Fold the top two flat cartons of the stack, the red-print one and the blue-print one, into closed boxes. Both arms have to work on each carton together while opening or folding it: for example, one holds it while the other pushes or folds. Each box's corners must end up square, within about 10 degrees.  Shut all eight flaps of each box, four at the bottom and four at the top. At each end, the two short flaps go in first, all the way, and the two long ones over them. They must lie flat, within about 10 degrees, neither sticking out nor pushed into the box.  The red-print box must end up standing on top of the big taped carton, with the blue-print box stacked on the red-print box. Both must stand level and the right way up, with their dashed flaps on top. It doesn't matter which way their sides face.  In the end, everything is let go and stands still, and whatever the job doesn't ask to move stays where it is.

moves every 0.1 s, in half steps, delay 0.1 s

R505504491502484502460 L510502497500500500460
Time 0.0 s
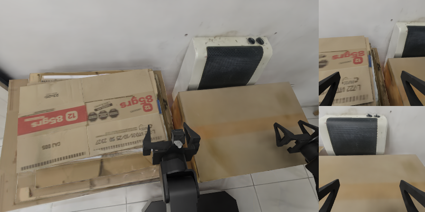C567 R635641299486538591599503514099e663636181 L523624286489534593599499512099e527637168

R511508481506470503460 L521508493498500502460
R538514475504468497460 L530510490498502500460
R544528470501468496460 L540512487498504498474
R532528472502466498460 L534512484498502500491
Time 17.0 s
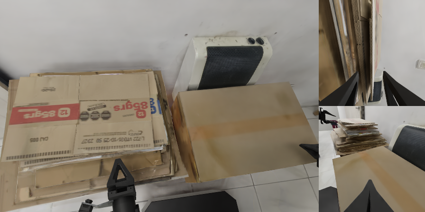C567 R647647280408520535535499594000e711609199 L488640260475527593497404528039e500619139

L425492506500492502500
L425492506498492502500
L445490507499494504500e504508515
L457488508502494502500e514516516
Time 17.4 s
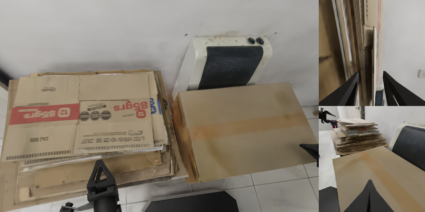C567 R647647280408520535535499594000e711609199 L476640260471529591498405530039e499618140

L458490509502492498500
L463496507500494498500
L465494507
L469490508e508512515
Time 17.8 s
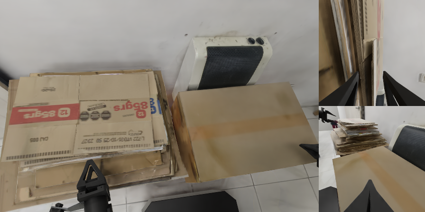C567 R647647280408520535535499594000e711609199 L471640259468530590498405531039e500619141

L471488508502496500500e510514515
L469486508504492501500
L479494507
L479498505
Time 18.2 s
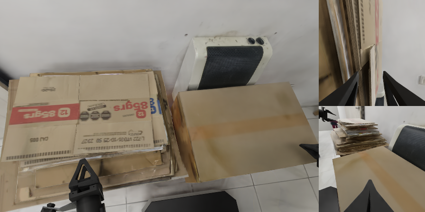C567 R647647280408520535535499594000e711609199 L467639260467530589498405531039e500620142

L479494507
L485492508e508510513
L489488509e510512513
L489488509
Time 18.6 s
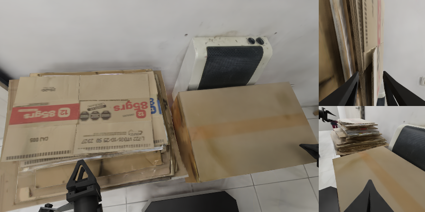C567 R647647280408520535535499594000e711609199 L465640259467531589498405532039e500620142

L497492510
L495492509
L497494506
hold
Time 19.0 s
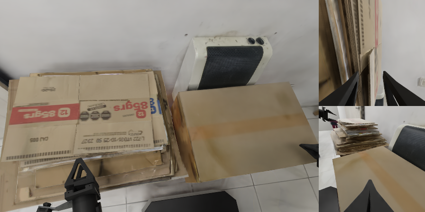C567 R647647280408520535535499594000e711609199 L464638260466529589498405530039e501621143

hold
hold
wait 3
L493502519500496500500
L489504537502494500500
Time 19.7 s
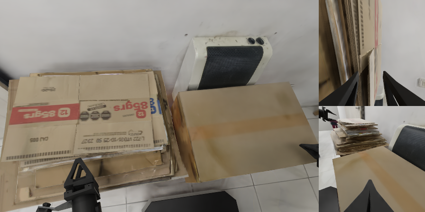C567 R647647280408520535535499594000e711609199 L464639260465529589497405530039e501621144

L490500547506498501500
L495504540
L492506529502500500500
L492498529
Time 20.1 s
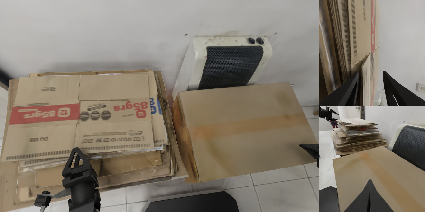C567 R647647280408520535535499594000e711609199 L461638268463527589496404527039e500623151

L497494522502502502500
L497496520
L496502516
L496500518
